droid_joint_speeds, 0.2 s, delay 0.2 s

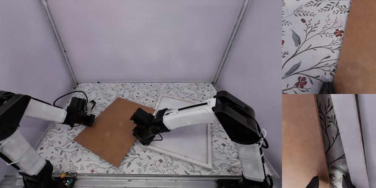R joints 65 119 79 -21 5 99, 222 38 25, 29 39 -87, -51 -71 -49, 30. L joints -13 93 34 6 -2 3, 352 324 14, 60 -11 -79, -25 -97 -6, 0. Camera -179 3 650, 77 2 -63, 2 -100 -2

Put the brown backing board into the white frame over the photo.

[0.00, 0.00, 0.01, -0.01, 0.00, 0.00, 0.67, -0.01, 0.00, 0.00, 0.00, -0.01, -0.01, 1.00]
